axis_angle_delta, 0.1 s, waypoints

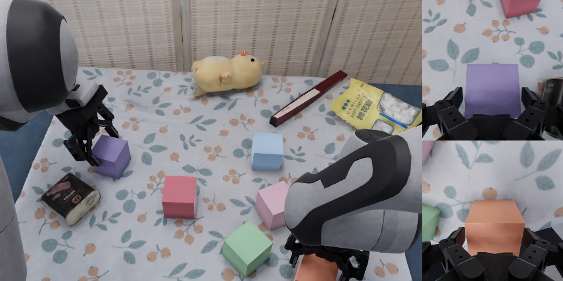R 255 -174 54, -24 10 -97, -38 -93 0, 85. L 530 306 59, -11 -42 -90, -97 25 0, 85. Camera -56 23 804, 65 3 -76, 6 -100 1

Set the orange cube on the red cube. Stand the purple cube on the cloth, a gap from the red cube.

right position: 0.0 0.0 -0.6; rotation: -0.30 -0.93 0.22 0.2
left position: -0.1 -0.2 -1.1; rotation: 0.84 -0.48 0.24 0.9
